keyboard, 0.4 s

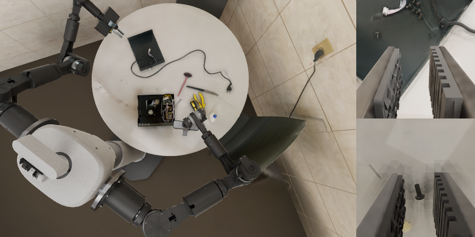R 43 1312 100, 0 100 0, -99 0 11, 15. L -345 1200 653, 61 71 -37, -52 1 -85, 15. Camera 1338, 0 99 12, 100 0 0

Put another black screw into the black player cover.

R> a1 f4 w1 x1 L> x1
